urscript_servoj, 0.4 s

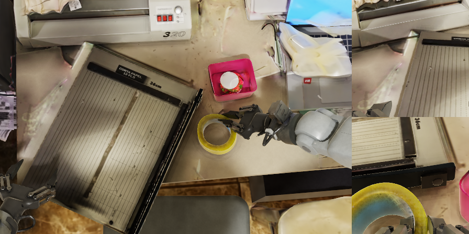R joints 43 34 -123 105 80 5 -11, 440 -132 67, 29 63 -72, 87 -49 -8, 18. L joints 117 -70 -72 -137 -23 32 32, 294 328 178, 79 -22 -58, -27 -96 0, 89. Camera 113 -1 1287, 26 0 -96, -1 -100 0
servoj([0.7535, 0.6004, -2.1501, 1.8273, 1.3918, 0.0859, -0.1946]) # right
rq_move(203) # right
servoj([2.0501, -1.2195, -1.2615, -2.3857, -0.4076, 0.5634, 0.5521]) # left
rq_move(0) # left

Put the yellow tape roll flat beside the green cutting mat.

servoj([0.8489, 0.4220, -2.2511, 1.7254, 1.2719, 0.1255, -0.3985]) # right
rq_move(255) # right
